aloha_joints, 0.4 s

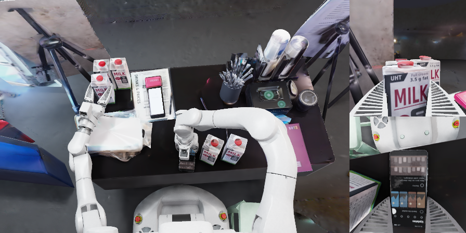R joints 53 -15 -132 -95 4 9 56, 431 -41 18, -1 -8 -100, 12 99 -8, 70. L joints 42 21 -11 -68 -17 -10 -31, 732 367 155, 97 -24 -1, -24 -97 -3, 84. Camera 27 20 1324, 41 0 -91, -3 -100 -1
[0.733, 0.362, -0.185, -1.189, -0.304, -0.170, -0.543, 0.70, 0.920, -0.263, -2.296, -1.653, 0.074, 0.162, 0.973, 0.58]

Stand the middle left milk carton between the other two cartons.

[0.752, 0.372, -0.194, -1.269, -0.312, -0.105, -0.530, 0.36, 0.957, -0.274, -2.286, -1.688, 0.097, 0.156, 0.992, 0.24]
